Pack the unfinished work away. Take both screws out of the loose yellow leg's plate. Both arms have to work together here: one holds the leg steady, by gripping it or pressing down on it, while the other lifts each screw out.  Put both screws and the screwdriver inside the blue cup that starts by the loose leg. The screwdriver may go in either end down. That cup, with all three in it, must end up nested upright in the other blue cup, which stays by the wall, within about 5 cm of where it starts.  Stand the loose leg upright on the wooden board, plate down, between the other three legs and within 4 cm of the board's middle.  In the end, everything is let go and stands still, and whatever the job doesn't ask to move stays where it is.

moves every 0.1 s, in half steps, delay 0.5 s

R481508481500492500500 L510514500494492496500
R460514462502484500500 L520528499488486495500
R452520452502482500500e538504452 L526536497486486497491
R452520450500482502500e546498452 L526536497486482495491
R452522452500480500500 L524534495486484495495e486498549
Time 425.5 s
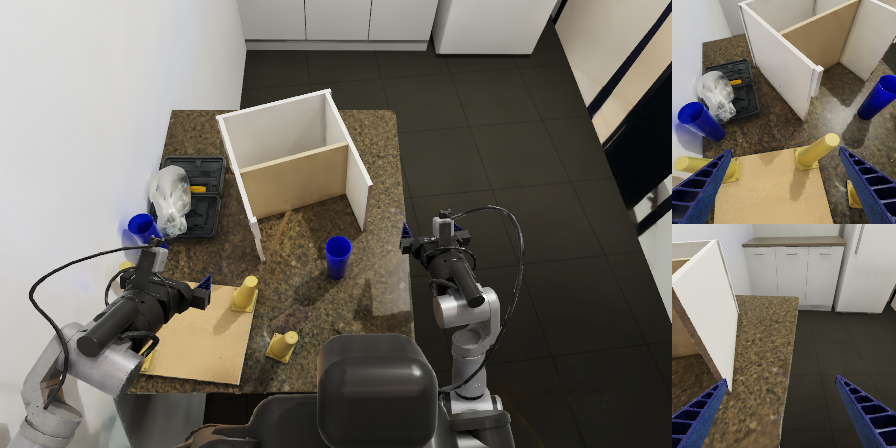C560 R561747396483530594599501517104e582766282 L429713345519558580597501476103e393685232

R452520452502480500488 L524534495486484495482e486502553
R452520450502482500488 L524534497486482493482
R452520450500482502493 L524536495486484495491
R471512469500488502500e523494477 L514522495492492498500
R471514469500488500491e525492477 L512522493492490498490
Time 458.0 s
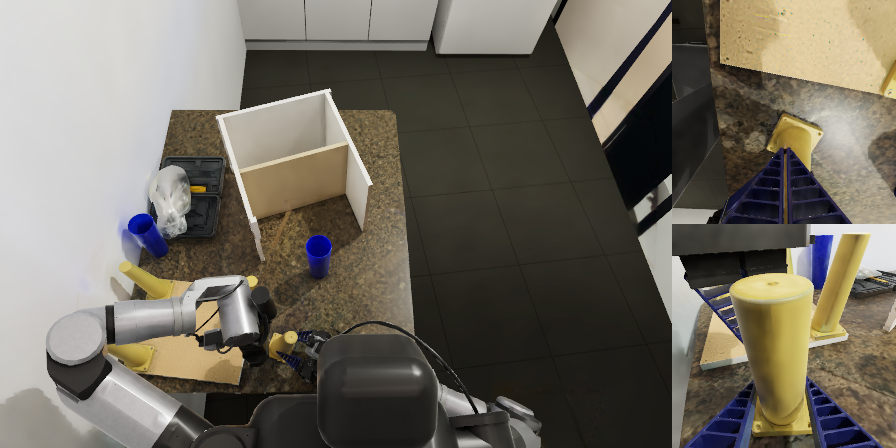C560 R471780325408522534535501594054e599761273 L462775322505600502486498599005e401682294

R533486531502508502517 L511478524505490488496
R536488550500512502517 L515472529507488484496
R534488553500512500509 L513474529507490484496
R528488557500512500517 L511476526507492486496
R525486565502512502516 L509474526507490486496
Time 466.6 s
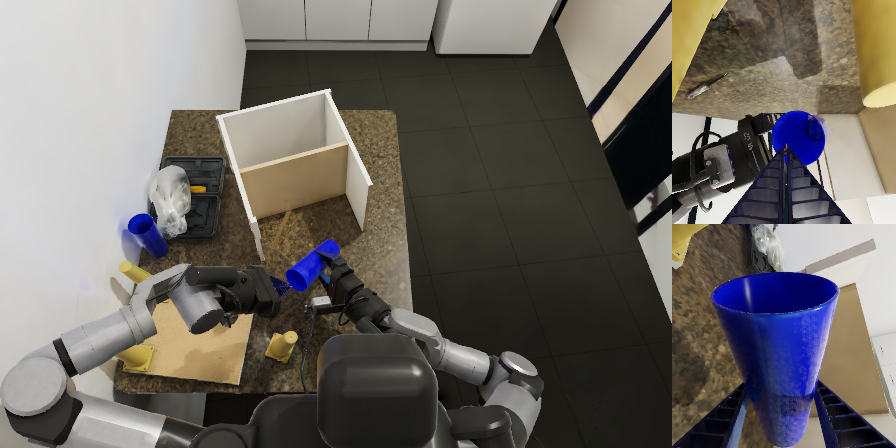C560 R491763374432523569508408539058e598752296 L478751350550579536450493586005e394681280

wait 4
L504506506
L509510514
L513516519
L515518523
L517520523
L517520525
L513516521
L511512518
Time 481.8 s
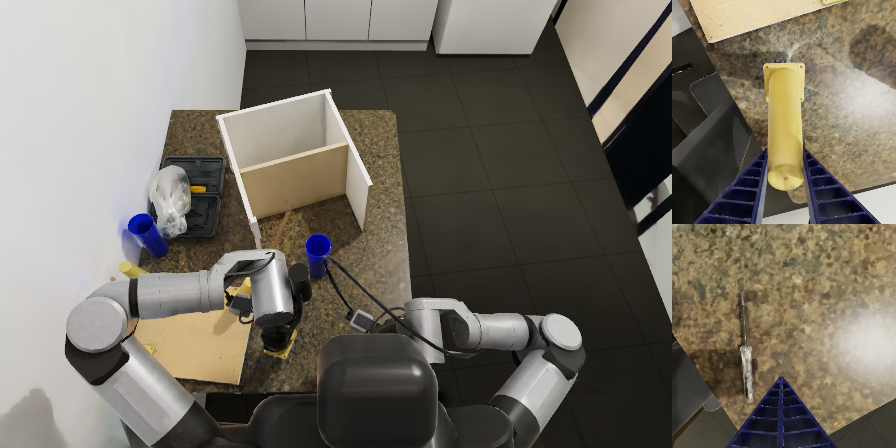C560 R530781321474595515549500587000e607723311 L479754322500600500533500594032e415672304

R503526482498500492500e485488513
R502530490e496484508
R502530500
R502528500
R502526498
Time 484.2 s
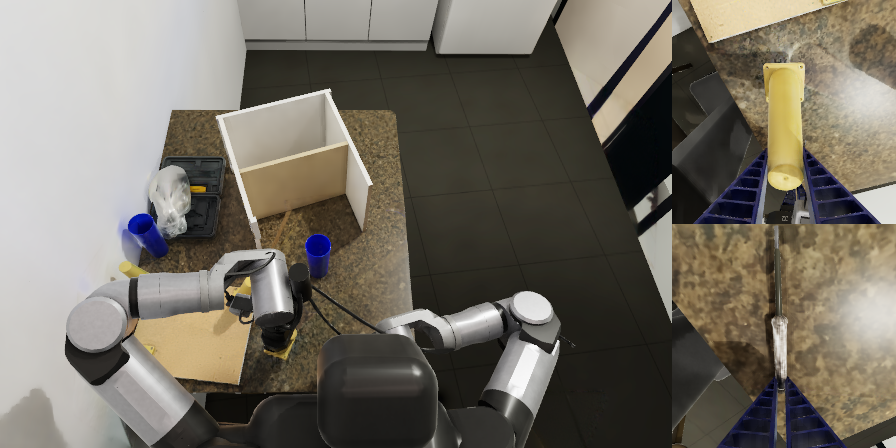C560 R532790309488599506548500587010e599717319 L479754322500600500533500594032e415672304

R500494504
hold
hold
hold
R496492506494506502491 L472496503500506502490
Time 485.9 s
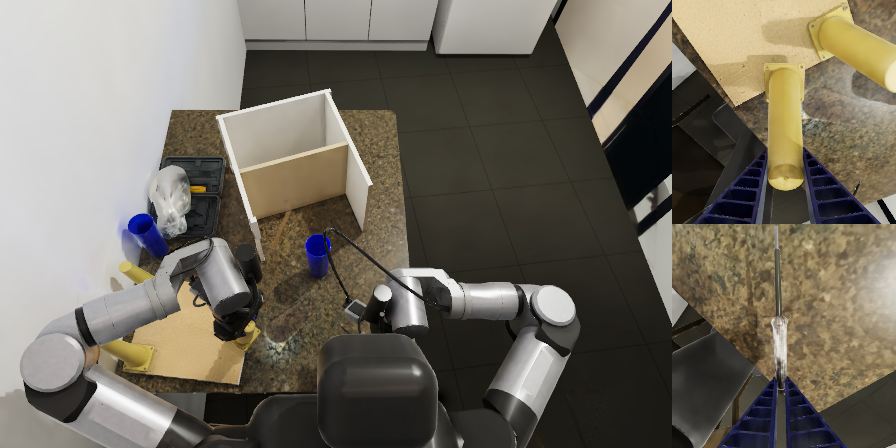C560 R529773317482598490568519570010e601707320 L452751326499600500556500583032e401675289

R489488517492512502491 L456506506500506500490
R485484519486516505491 L438508509500516500490
R483482523484520505491 L428508509500516500490
R477480525482524507491 L432514509500514500490
R469478529478528507491 L432520509498512500490
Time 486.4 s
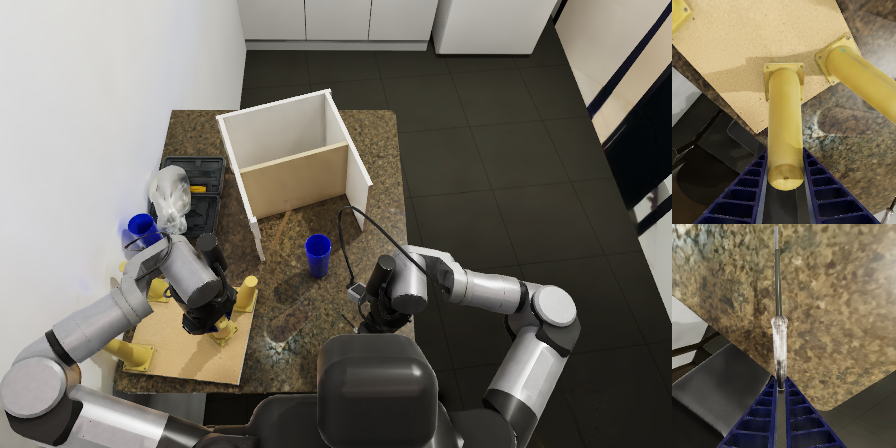C560 R526770321478596484575528560010e601707320 L440751327499600501564500577032e396677281

R467476533478530507491 L454524506498508500490
R467476533478530507491e484498509 L474524503500504500490
R467474533478530509491 L490522500
R469476533476530509491 L494518500
R469474531476528507491 L498512498
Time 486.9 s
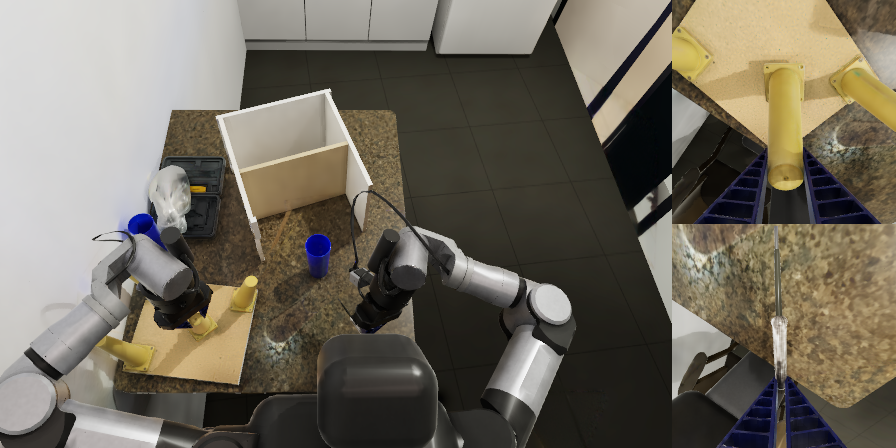C560 R521765326469591474584540538010e598707321 L423754330500600501576500565032e393678275

R471472531478528507491 L498506498
R473466533478530507491 L498502500500500500523
R476464535476530507491 L498502500500500500523
R478462535476530507491 L498502500500500500515
R480460535478530507491
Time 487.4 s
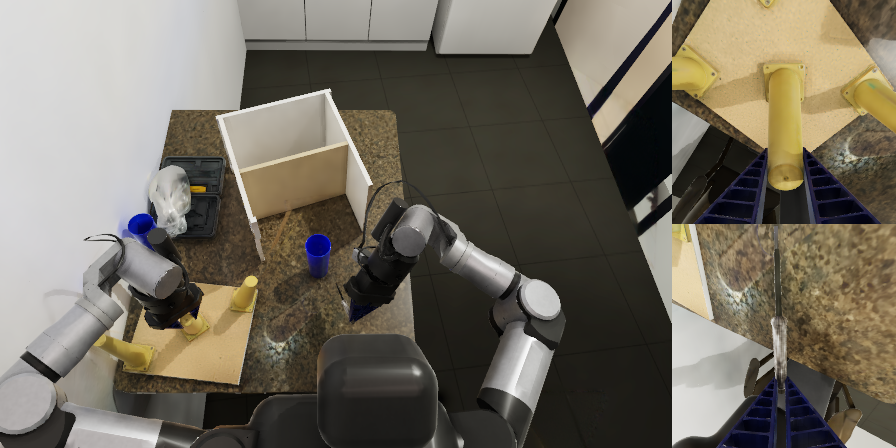C560 R514759334456583466587549508010e594708323 L420758331500600501577500564032e393679274

R483456535478528507491 L502476502502502500500
R485454535478528507491 L504452506504504502500
R488452537478530507491 L515438521512508503500
R490452536478530507491 L521436531516512505500
R494452536478530507491 L536450538522518507509
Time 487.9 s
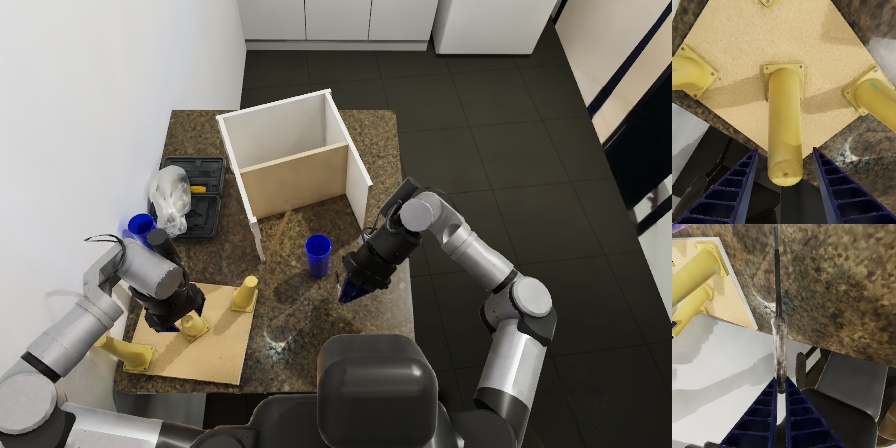C560 R507749343440571464580552470010e591708325 L420759330500600501577500564054e393679274

R494454536480528507491 L546466546526520509509
R497470524488516505491 L535482528516514505505
R495474522488516505491 L541492524516514505509
R493468526482522505491 L553498532522516507508
R495472524486518505491 L549500524518516505500
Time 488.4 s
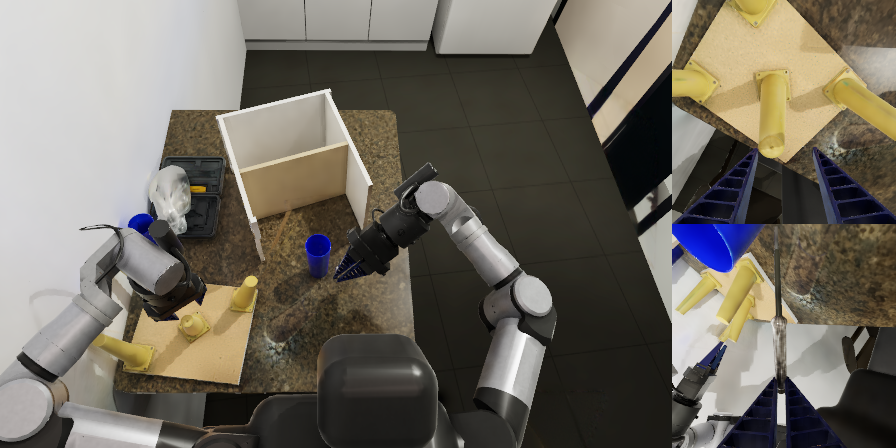C560 R504738351428561468566548442010e590707325 L423746335497599510581497558056e393677274

R493476524488518505491 L549504520518516505513
R489472526484522505491 L561506525522518507513
R493476522486518505491 L559506519518516505506
R489480523486518505491 L559506517518516505509
R485480529482522505491 L565504521522520507508
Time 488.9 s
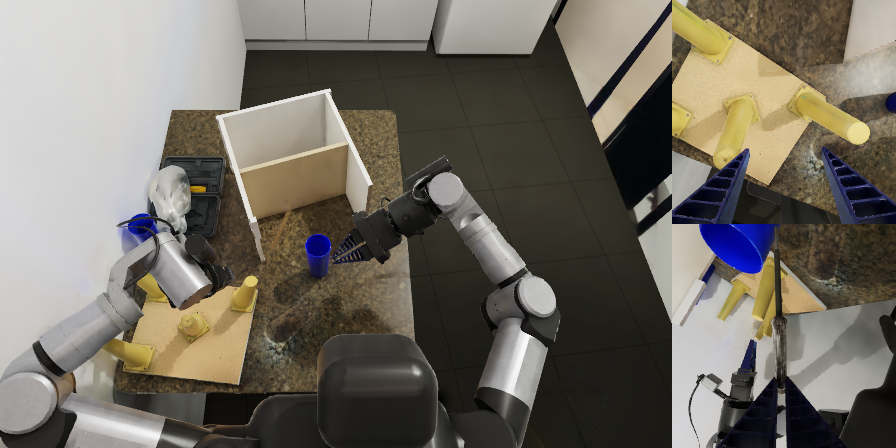C560 R502729358419553474551540423010e592706324 L436743344494595530589492544070e396676279

R489484521486518505491 L555504514518518505500
R485486523486520507491 L555502516518518507505
R477486529482524507491 L563498521524520509505
R483490519486516505491 L546500510516514505500
R481494519486516505491 L545502512516516505500
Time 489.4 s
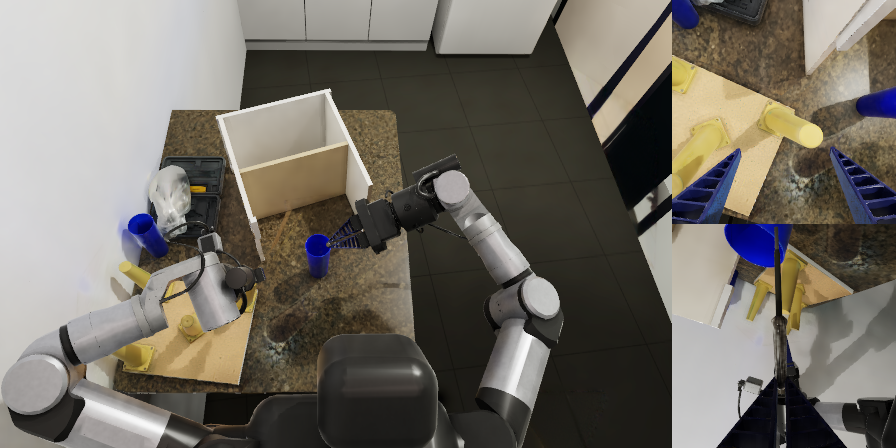C560 R499723365413547483533529410010e593705324 L451744351494587550595490528090e399675285

R473496529480524507491 L557498526524520509500
R481498519488516505491 L540504510514514507500
R485500513490512504491 L532508511512512505500
R481500519488516505491e498516500 L537508518516512505500
R481504515488514505491 L537512512512512505500
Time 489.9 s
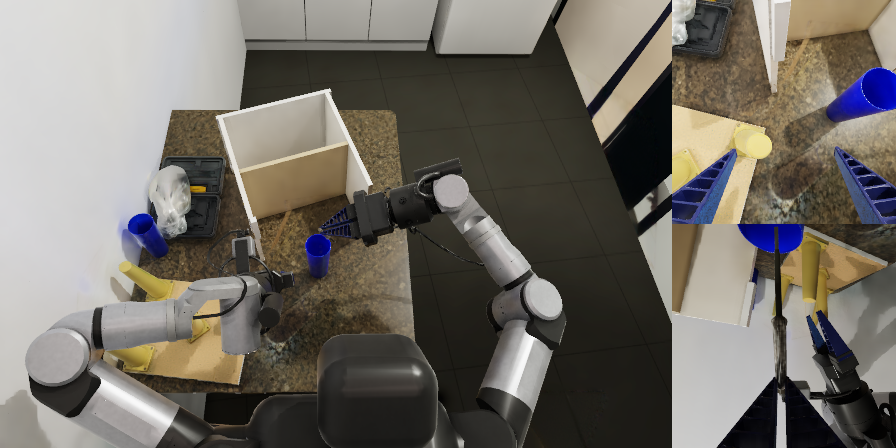C560 R494719372409541494514518403010e594706323 L464743357498575566599491512094e405675294

R484498509492508504491 L526508509508508504500
R488500507494506502491 L520508507506506502500
R488500507494506502491 L518508507506506502500
R490500504 L514508505506504502500
R492502502498504500491 L512506503504502502500
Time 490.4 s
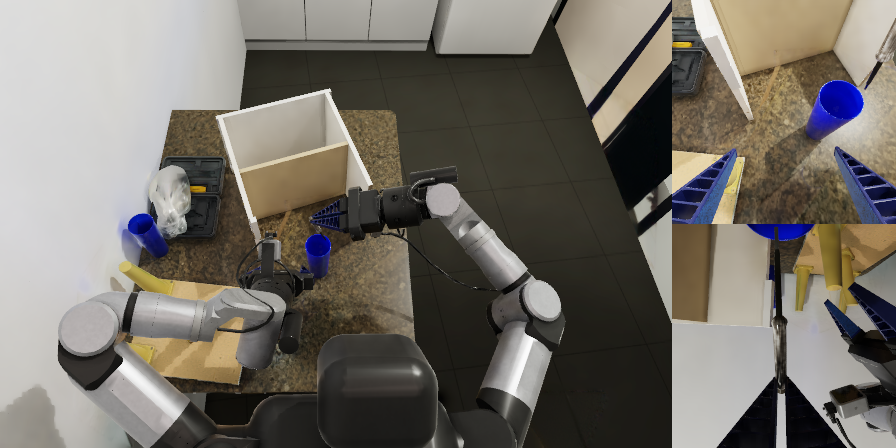C560 R489719377407536504498506400010e594708323 L475744361504564577600496498094e411676303

R494502502 L510506502502502502500
R496502502498502502491 L508504506504502502500
R496502504496504502491 L506504506504502502500
R496502504 L508504504504502502500
R496502502 L506502504
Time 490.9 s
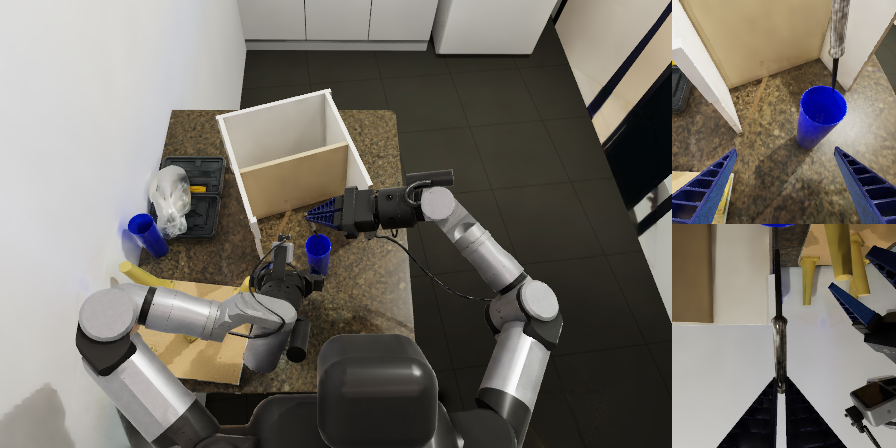C560 R486718379407535507493502400010e594709323 L480746363506560580600498493094e415678308

hold
hold
hold
hold
R502516498
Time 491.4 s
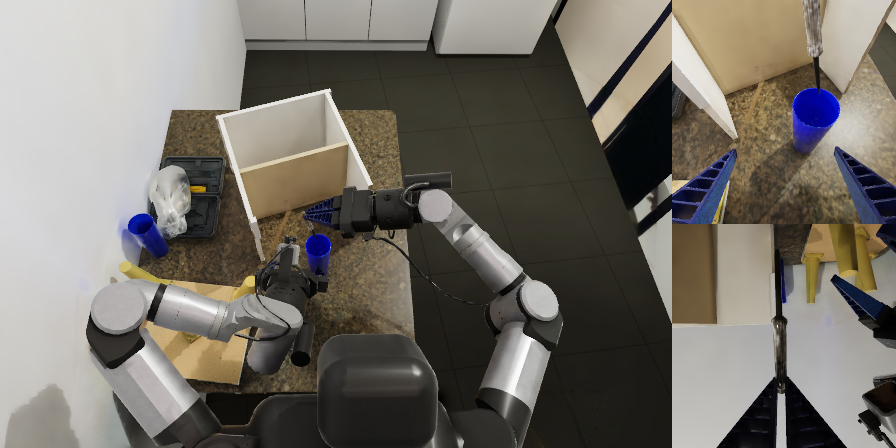C560 R486718380406534508491500400010e594709323 L482746364507557582600500491094e417679310

R504534498
R506554500
R508562500
R510568500
R510568502
R510568502
R512566501
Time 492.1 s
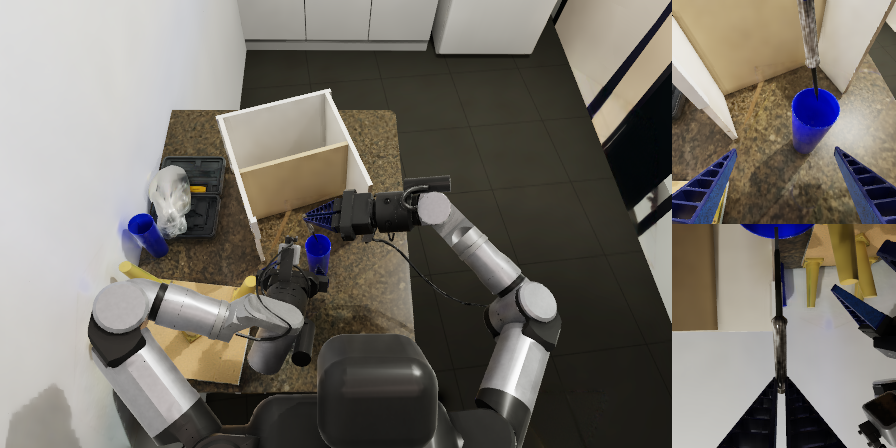C560 R486725380406534508492501400010e594713323 L482746364507557582600500491094e418680310

R510560500
R508552500
R506542500
R506536502
R504526502
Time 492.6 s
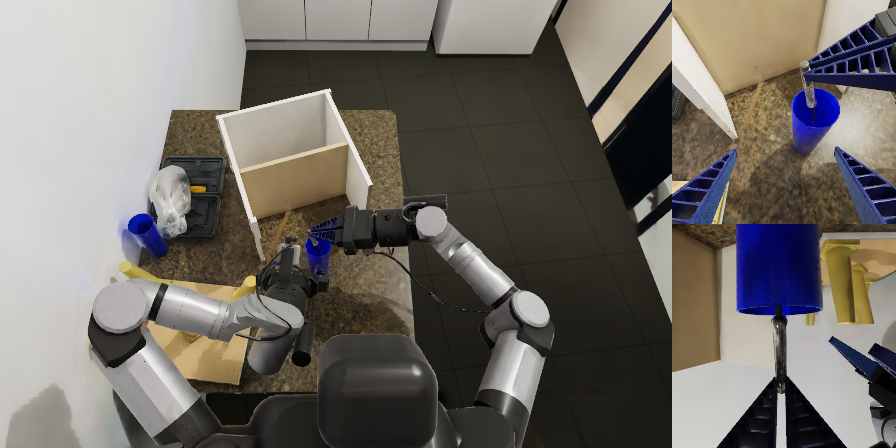C560 R488740380406534508492501400010e594721321 L482746364507557582600500491094e418680310

R504520500
R502510500
Re498512496
R500498500498502502514
R502498500498502502509
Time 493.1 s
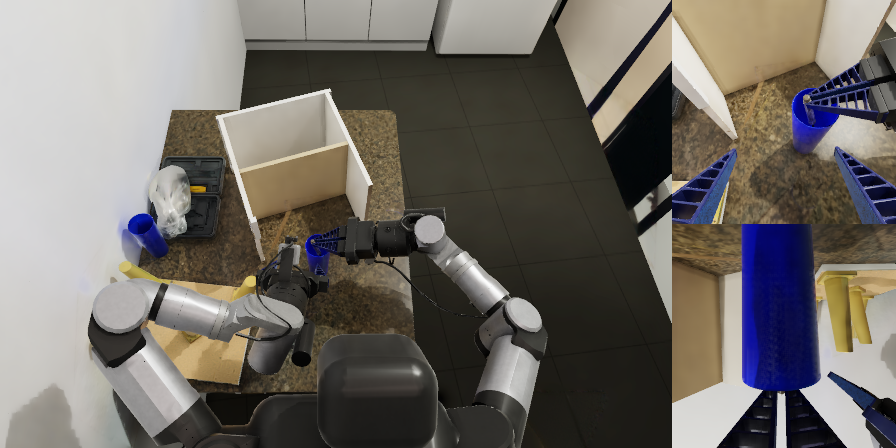C560 R490753380407535508491501400010e593727319 L482746364507557582600500491094e418680310

R502500500500500500506
hold
hold
hold
R524486499
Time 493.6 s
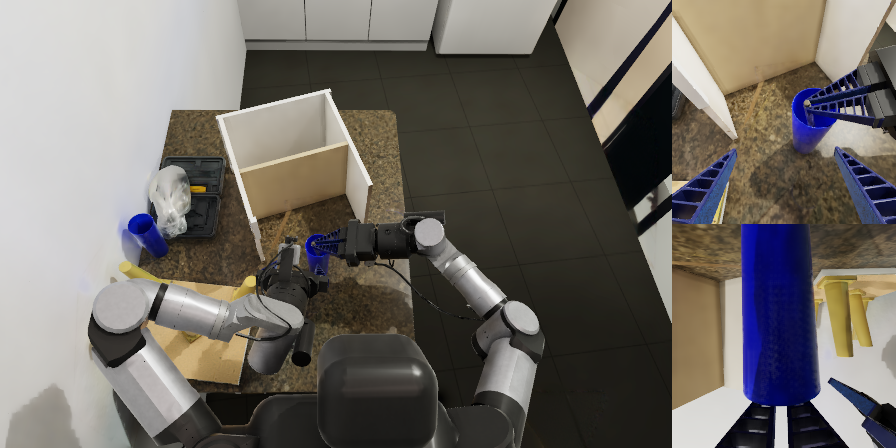C560 R490754379406534508491500400019e592729318 L482746364507557582600500491094e418680310

R550472496
R562466495 L508504504
R562470493 L518508509
R560472493 L520508509
R560472493 L521508511
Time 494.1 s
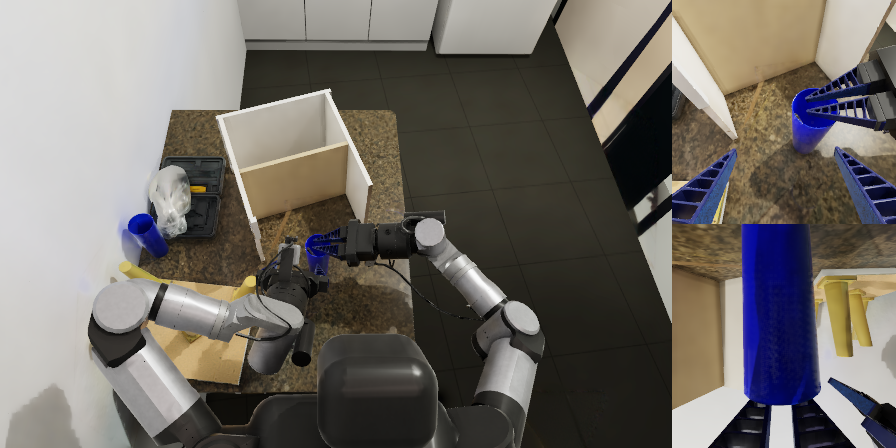C560 R492753379406534508491500400019e594729317 L482746364507557582600500491094e418680311

R556476494 L523510513
R548480496 L521508511
R538484496 L516506509
R522490499 L508504506
R518494499 L506504506
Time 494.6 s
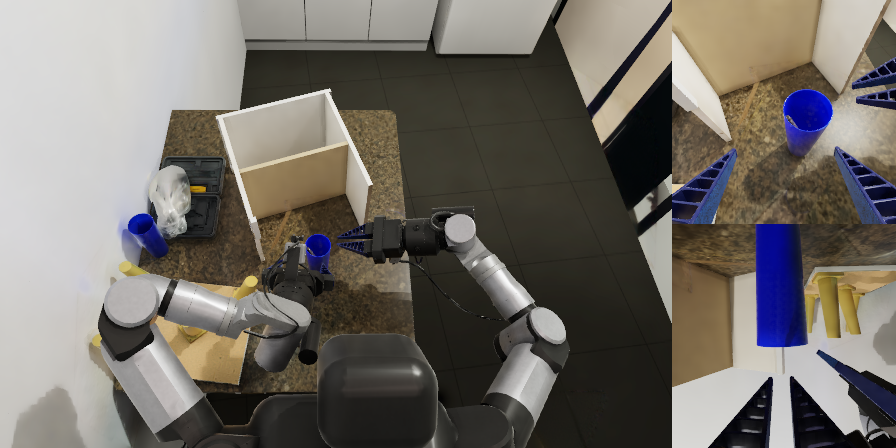C560 R509745378406534508491500400019e604725314 L487748366507557582600500491094e422681313

R520494497 L508504506
R520492499 L510504504
R516494499 L508502504
R514494499 L506502504
R512496499 L504502502
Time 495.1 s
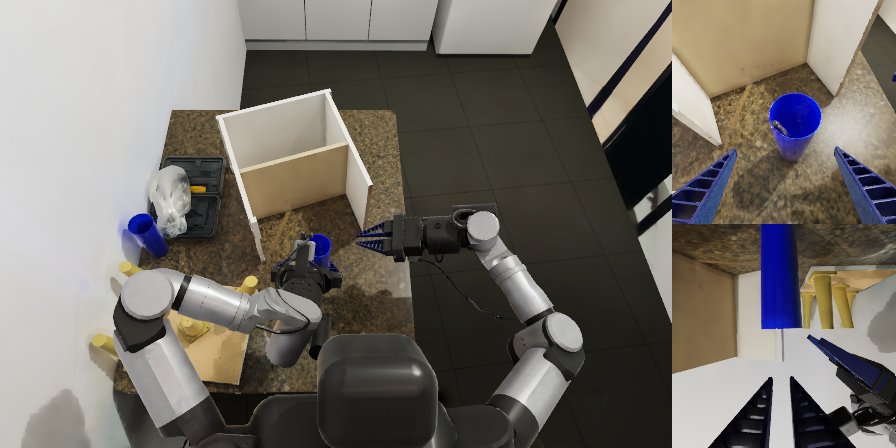C560 R517742377406534508491500400019e609722311 L490750369507557582600500491094e426682316

R510496500e502508496 L504502502
R510496500 L504502502
R510496500 L506502502
R506498500 L504502502
hold
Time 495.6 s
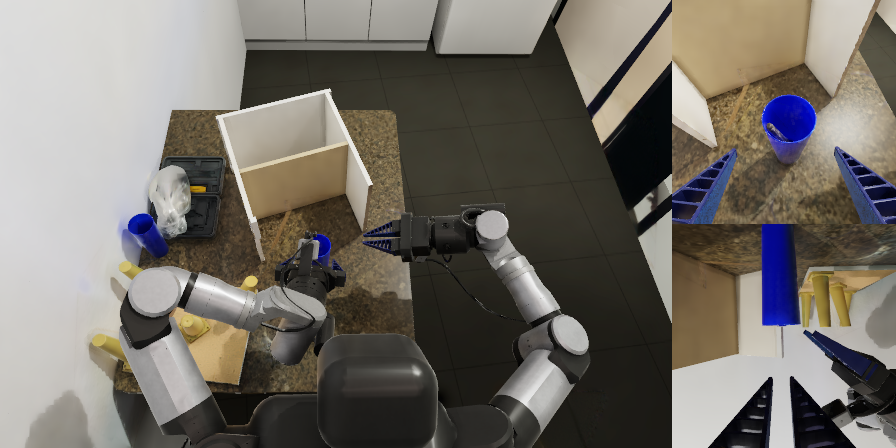C560 R521740377406534508491500400019e610721310 L492750369507557582600500491094e428683317

hold
hold
hold
L500506510
L501514520
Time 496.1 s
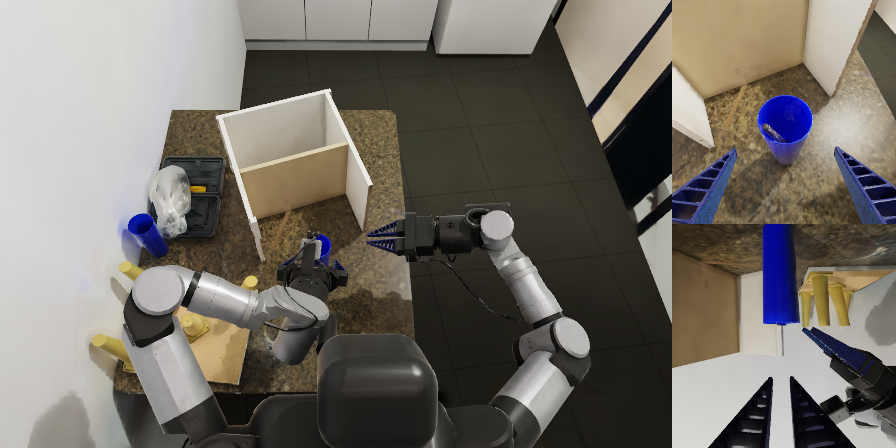C560 R523740377406534508491500400019e611722309 L493751370507557582600500491094e429683318

L501522528
L503526534
L502526536
L501524534
L501520528
L501518524
L501510512
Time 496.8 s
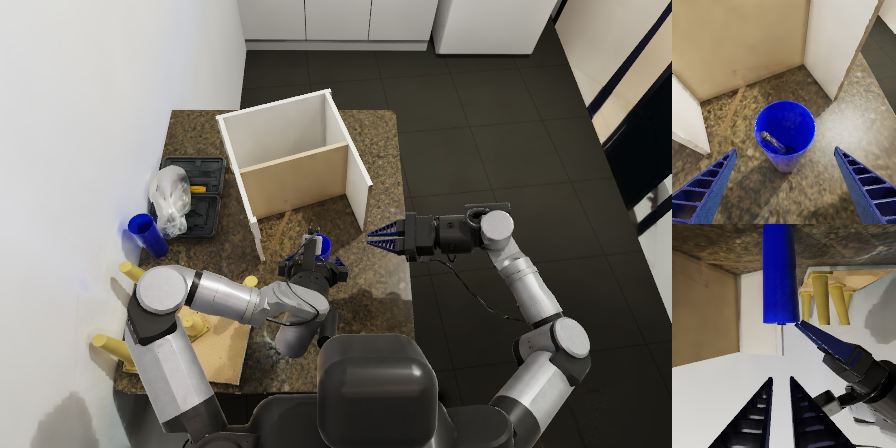C560 R523740377406534508491500400019e611722309 L494755375507557582600500491094e430685319

hold
L502500500500502500460
L502500500500502500460
L500500500500502500470
L500500500500500500487
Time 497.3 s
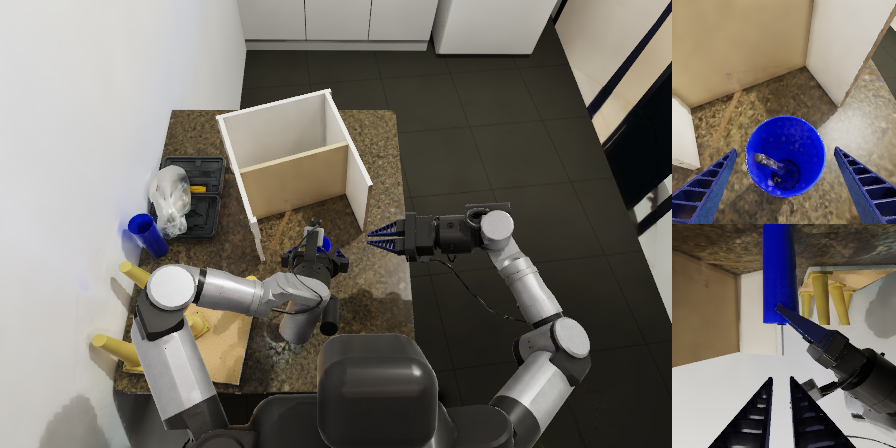C560 R523740377406534508491500400019e611722309 L494759382507557582600500492094e431689320

L500500500500500500487
L500500500500500500487
L500484500
L500470500
L502454502
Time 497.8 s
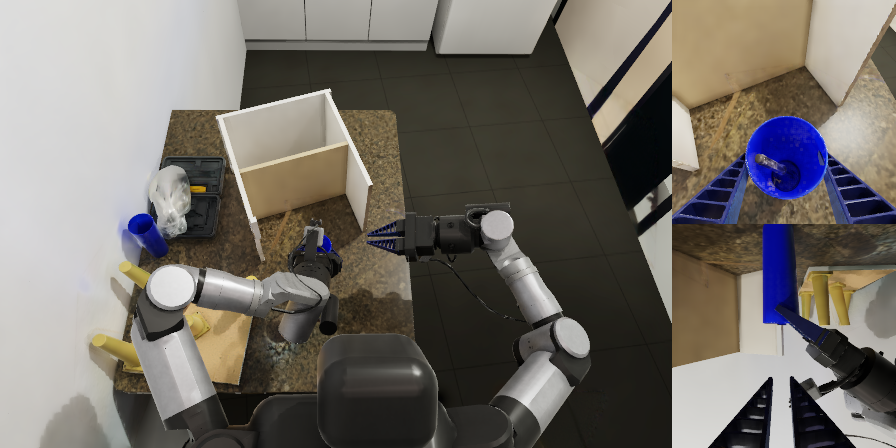C560 R523740377406534508491500400019e611722309 L494759382508557582600500491063e431688320

L502448500e487480489
L504452502e490484490
L504458502
L502476502
L500488502
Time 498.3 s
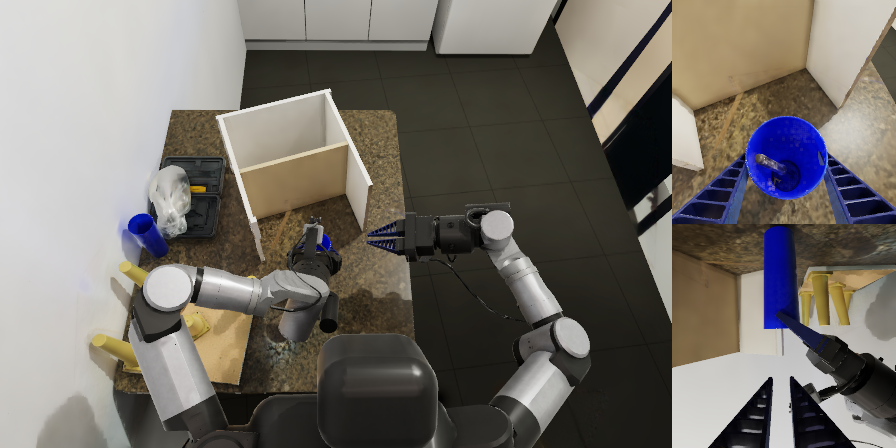C560 R523740377406534508491500400019e611722309 L494755382507558581600500491063e430686319

hold
hold
hold
hold
L484490497500492500490
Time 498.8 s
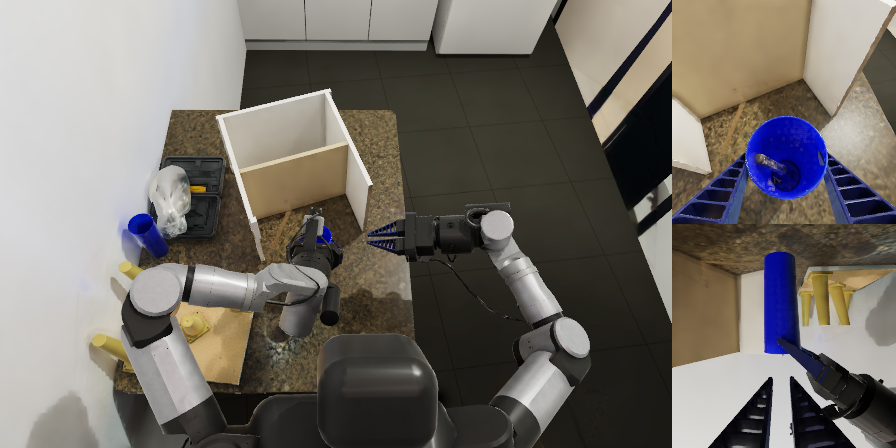C560 R523740377406534508491500400019e611722309 L494747382508557582600500491063e429682317

L466480491498482500490
L451466486500474500490
L441458483502470500490
L435452477502468500490
L433450473504466500490
L429446473506464498490
L425448473506464498490
L429456483504470500490e491458470
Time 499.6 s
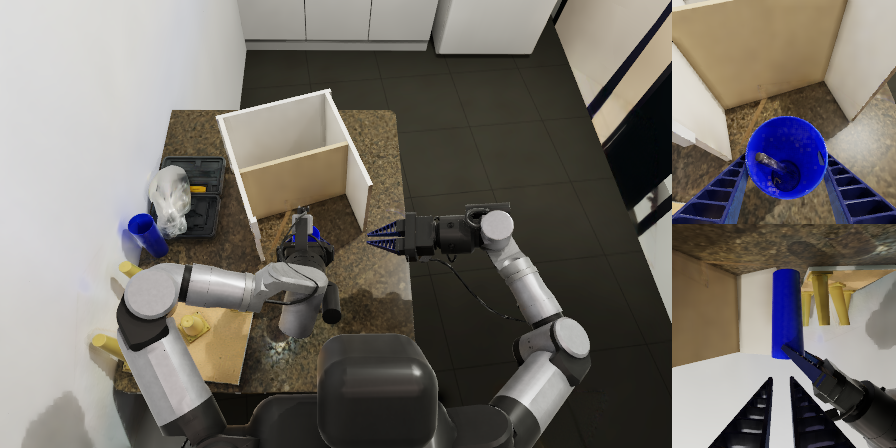C560 R523740377406534508491500400019e611722309 L483741379492558581600500509063e428679316

L436466491502474500490e493458468
L440470495504476500490
L438476499502476500490
L434480505500474500490
L436482507500476498490e495474476
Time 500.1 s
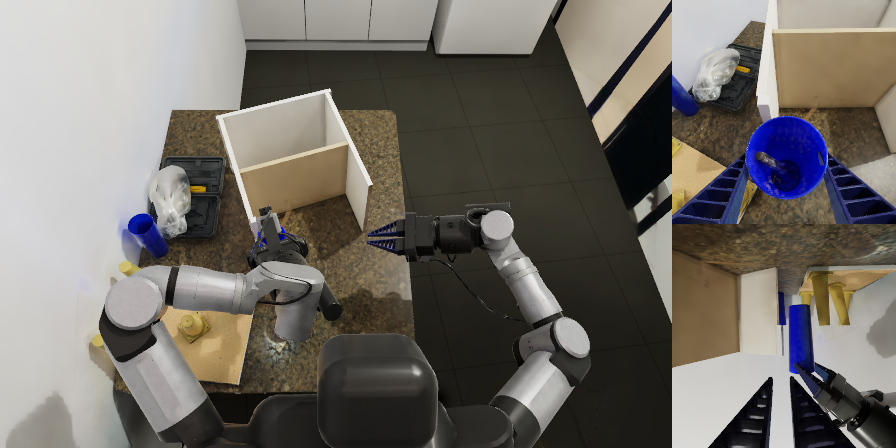C560 R523740377406534508491500400019e611722309 L464729372467556576592499540063e425672311

L439484515500476498490e499472478
L433480523500472500490
L441486521498476500490
L445484526498474500490
L441484535498472498490e524486505
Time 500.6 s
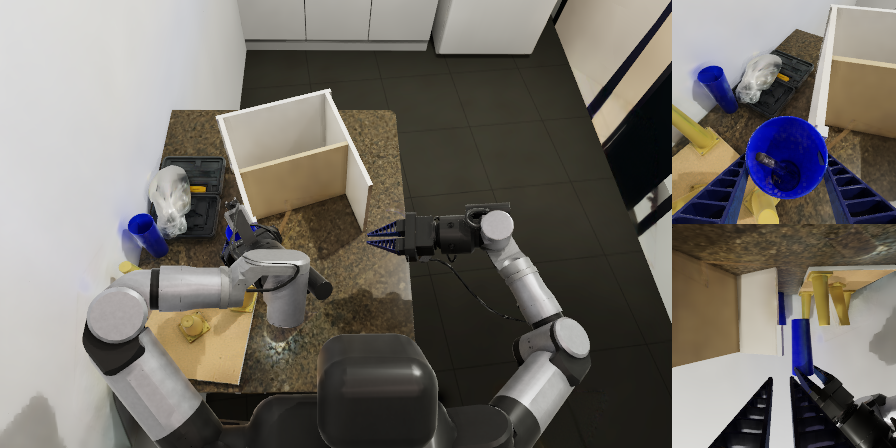C560 R523740377406534508491500400019e611722309 L448724372451556567581499559063e423667306

L451486532500476498490e528482503
L459478532502478500490
L469480531500480500490
L471484527500482500490
L475488521500486500490
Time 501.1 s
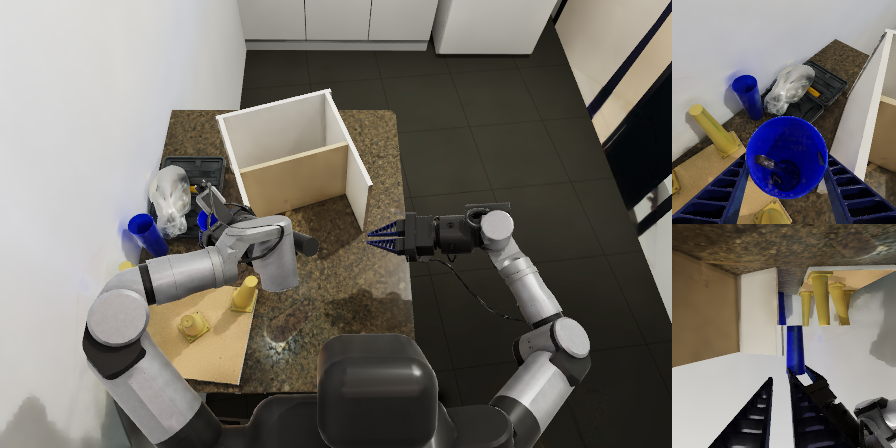C560 R523740377406534508491500400019e611722309 L432719378438557553565500576063e425664305

L484494511500490500490e524490503
L490494510500492500490e526488503
L489488515500492502490
L489492513500492500490
L490496508500494500490
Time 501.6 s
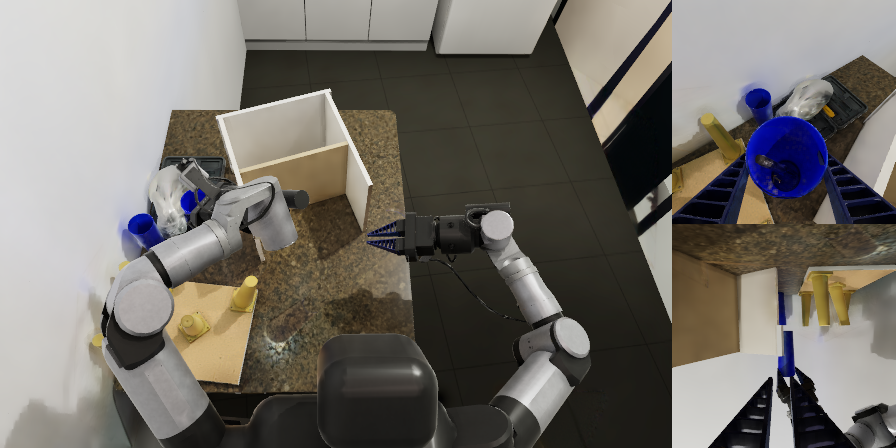C560 R523740377406534508491500400019e611722309 L424714385430557543552499586063e431663308

L492496506
L494496506500496500490
L492496506500494500490e518496503
L492496506500494500490e520496503
L494494506
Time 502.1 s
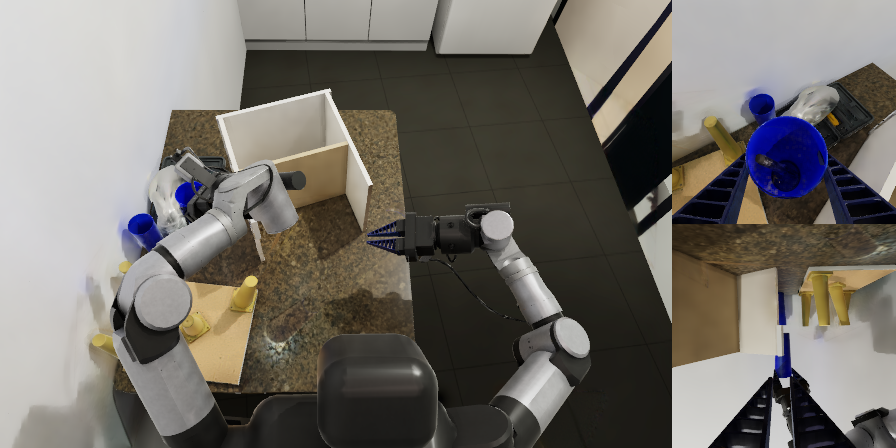C560 R523740377406534508491500400019e611722309 L422713388427557538547500589063e436662310

L498498504
hold
hold
hold
L476502503
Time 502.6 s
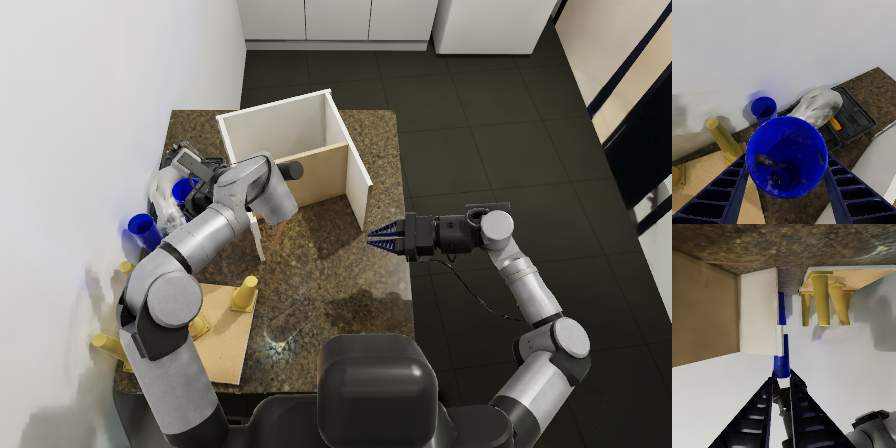C560 R523740377406534508491500400019e611722309 L420712389426557535543500590063e439662310

L452502504
L432502505
L432502507
L442502505
L442500507502498502490
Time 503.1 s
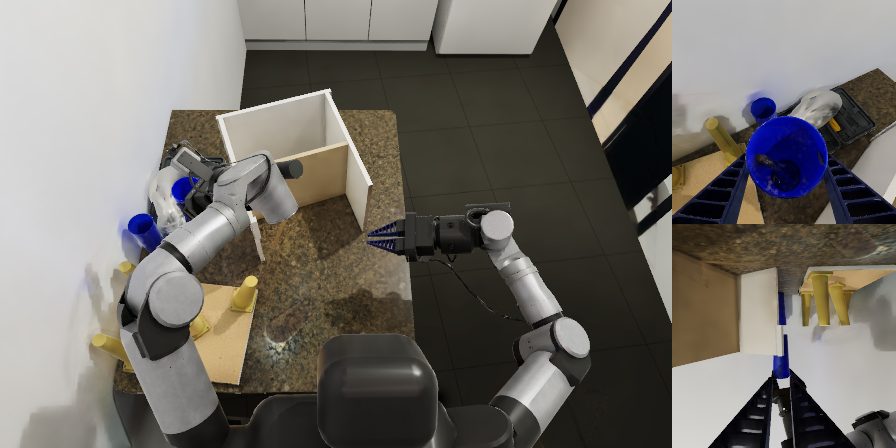C560 R523740377406534508491500400019e611722309 L420712390426557535543500590063e438662310

L432500507
L432502505
L434502505
L430502507
L438502505
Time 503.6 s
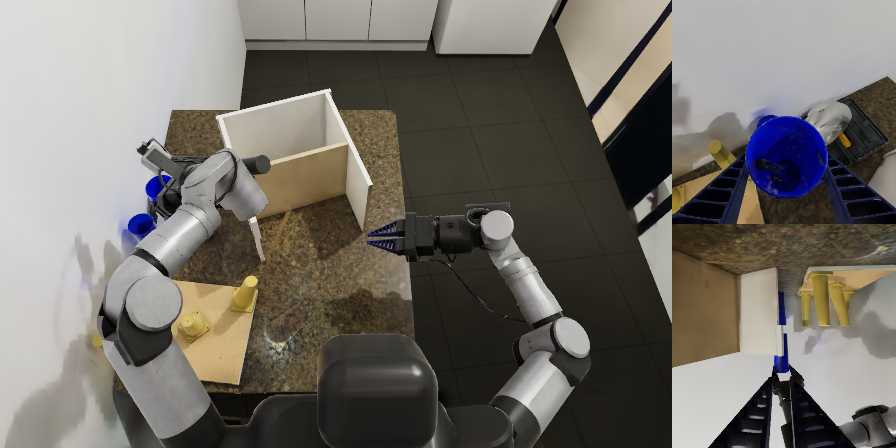C560 R523740377406534508491500400019e611722309 L403712391426557536543500590063e430664308

L446506504502500502490
L446512506
L460522502
L478524501
L492528500
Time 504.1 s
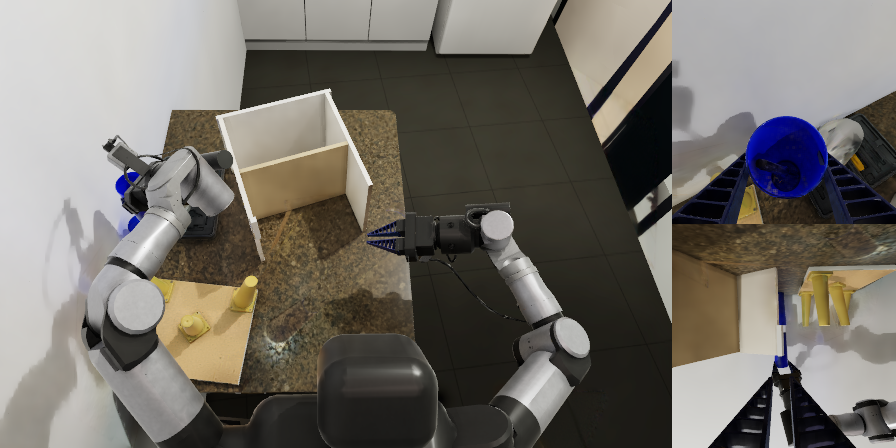C560 R523740377406534508491500400019e611722309 L386713393426557535543500590063e423666306

L496532498
L498538500
L498542500
L498548498
L500554500
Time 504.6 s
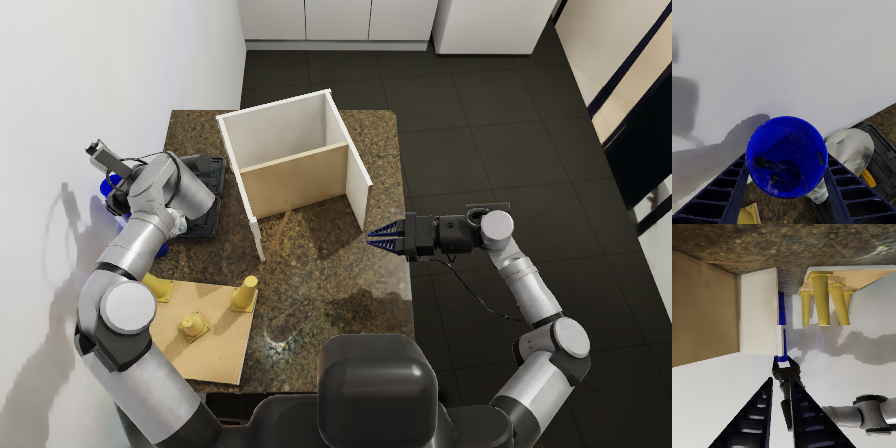C560 R523740377406534508491500400019e611722309 L378718394425556536543499590063e420669306

L500558500
L500556500
L500548498
L500540498
L500526500
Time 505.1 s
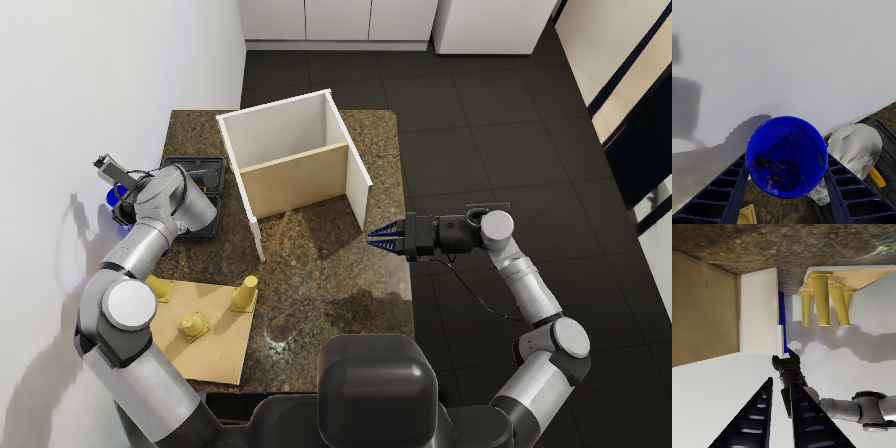C560 R523740377406534508491500400019e611722309 L378730394425556536543499590063e419672307

L500518500
L500508502
hold
L498500500500500502517
L498500500500500502517
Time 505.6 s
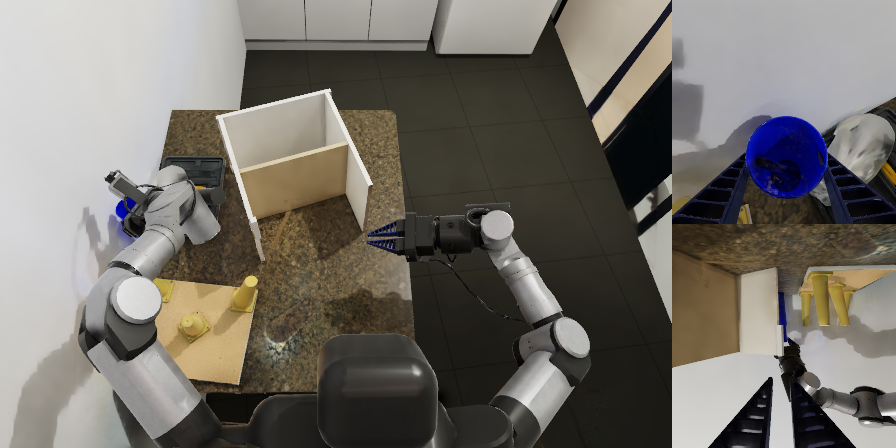C560 R523740377406534508491500400019e611722309 L378741394425556536543499590063e419676309

L500500500500500500512
hold
hold
hold
hold
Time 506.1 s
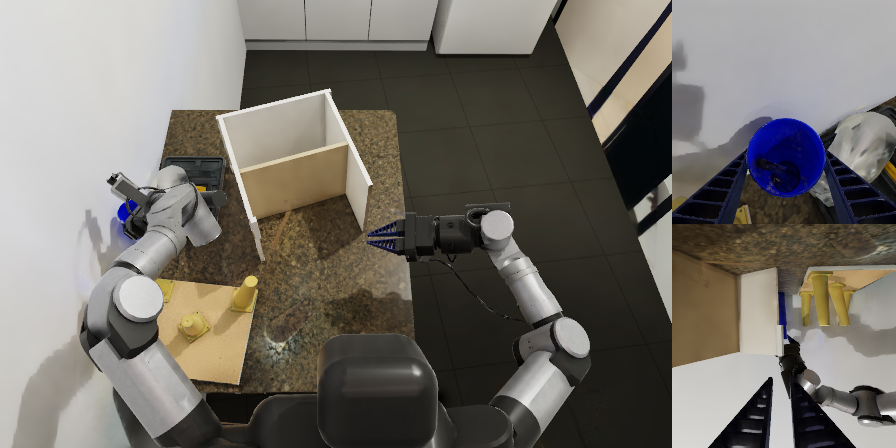C560 R523740377406534508491500400019e611722309 L378742394425556536543500590078e419677310

L512492495
L522484489
L533474487
L539468482
L547456482
L551448480
L551440480
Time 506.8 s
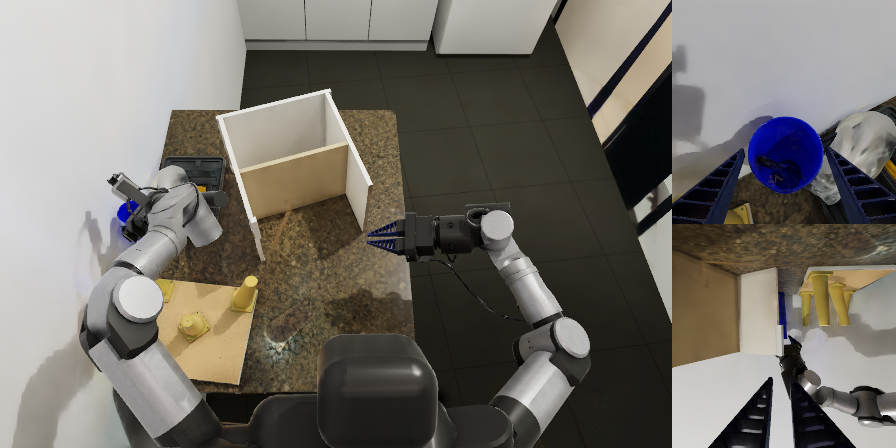C560 R523740377406534508491500400019e611722309 L380740393425556536543500590079e419675309

L551434478
L543440482
L536450488
L520474493
L508492500
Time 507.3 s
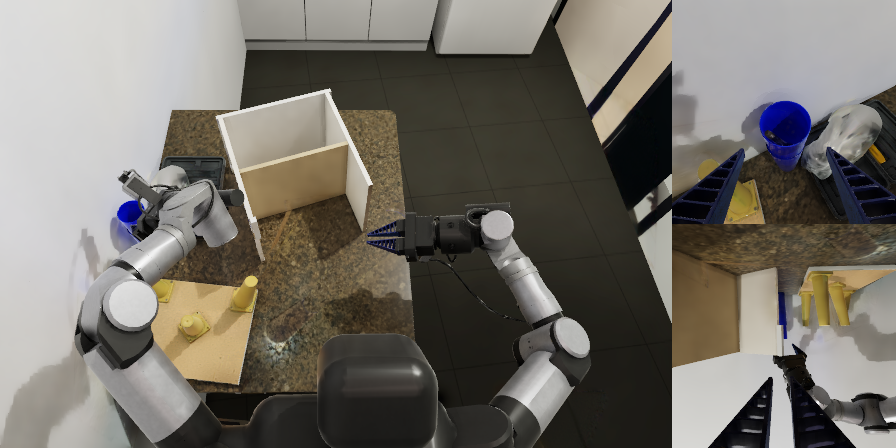C560 R523740377406534508491500400019e611722309 L390730388425556536543500590079e420669306

hold
hold
hold
hold
hold
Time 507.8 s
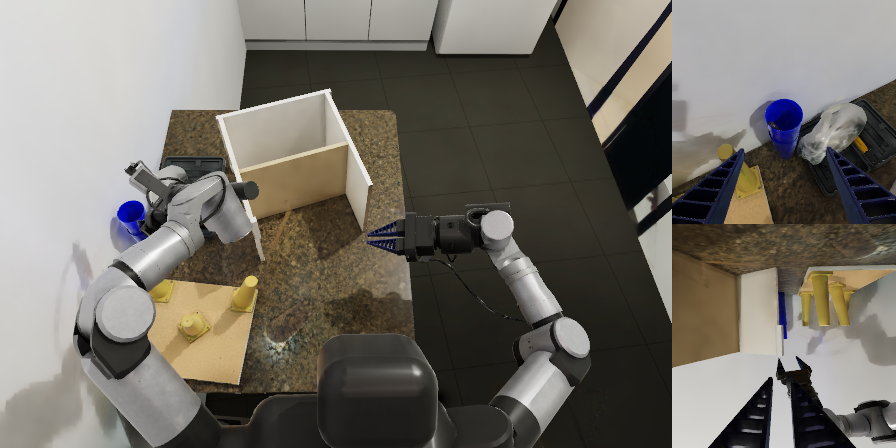C560 R523740377406534508491500400019e611722309 L399719384425556536543499590079e422664303

hold
hold
hold
hold
hold
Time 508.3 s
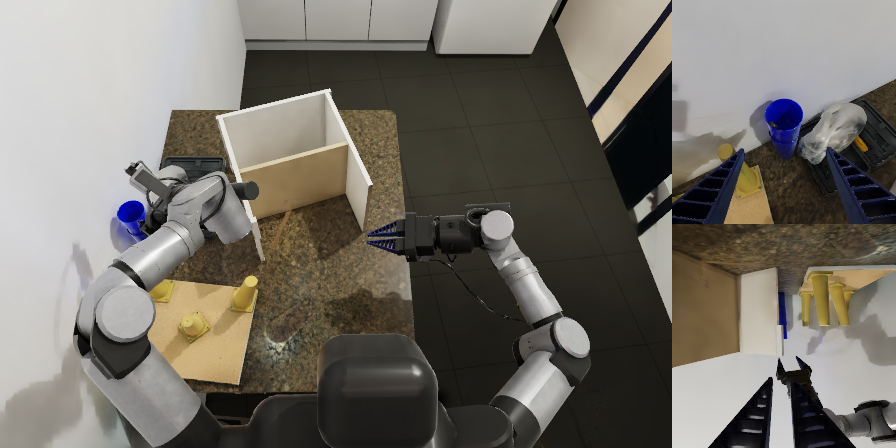C560 R523740377406534508491500400019e611722309 L399719384425556536543499590079e422664303

hold
hold
hold
hold
hold
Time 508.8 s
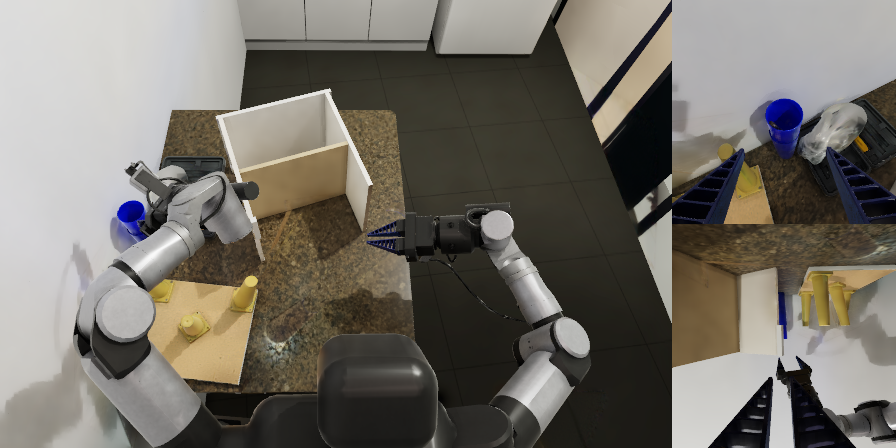C560 R523740377406534508491500400019e611722309 L399719384425556536543499590079e422664303

done
